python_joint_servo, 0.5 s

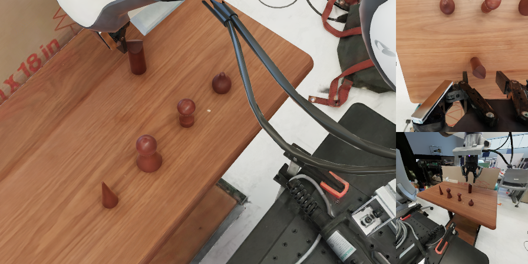R joints -6 32 0 -106 -1 138 -6, 641 -68 99, 0 0 -100, -1 100 0, 52. Camera 231 255 831, 28 -32 -90, -75 -66 0
arm.servo_j([-0.110, 0.557, 0.004, -1.847, -0.020, 2.412, -0.099])
arm.gripper.move(0.052)

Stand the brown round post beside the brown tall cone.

arm.servo_j([-0.109, 0.650, 0.002, -1.832, -0.022, 2.492, -0.096])
arm.gripper.move(0.053)
